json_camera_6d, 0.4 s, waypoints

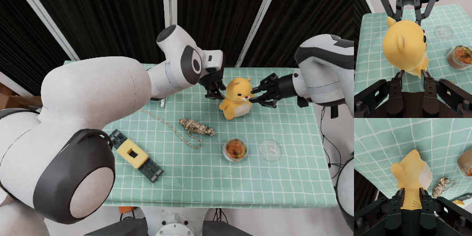R 294 -86 793, -62 16 77, -22 91 -36, 30. L 169 -100 799, 61 41 68, -20 91 -37, 34. Camera 845, 0 -36 -93
{"right": {"position": [0.294, -0.086, 0.793], "rotation": [0.751, 0.393, 0.530, -0.218, 0.906, -0.363], "gripper": 0.030}, "left": {"position": [0.169, -0.100, 0.799], "rotation": [0.768, -0.089, -0.634, -0.198, 0.909, -0.367], "gripper": 0.034}}

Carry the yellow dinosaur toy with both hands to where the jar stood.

{"right": {"position": [0.292, -0.075, 0.796], "rotation": [0.756, 0.374, 0.538, -0.199, 0.913, -0.355], "gripper": 0.030}, "left": {"position": [0.177, -0.095, 0.805], "rotation": [0.748, -0.094, -0.657, -0.199, 0.913, -0.357], "gripper": 0.034}}
